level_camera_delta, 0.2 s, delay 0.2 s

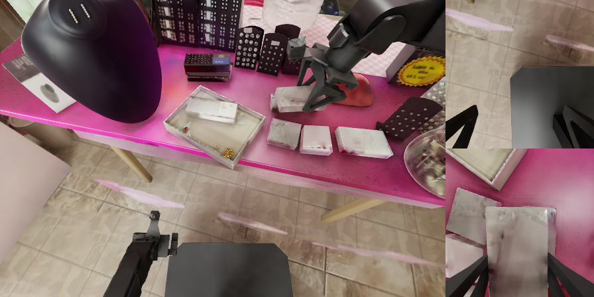R 181 326 318, -33 94 -4, -5 2 100, 61. L -224 780 67, 0 96 27, 100 0 -1, 99. Base. Camera 381, 0 87 50, 100 0 0

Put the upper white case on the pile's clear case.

R502519523501502499493 L500500500500500500500
